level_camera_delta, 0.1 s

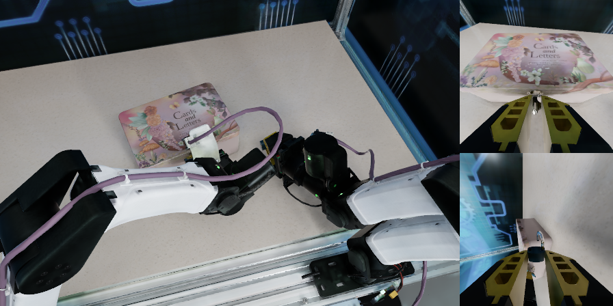R 87 622 424, -52 37 77, 24 93 -29, 23. L -72 624 393, -38 49 78, 89 -2 45, 12. Camera 702, 0 84 54, 100 0 0

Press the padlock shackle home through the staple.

R500500500500500500477 L493520505504500508499
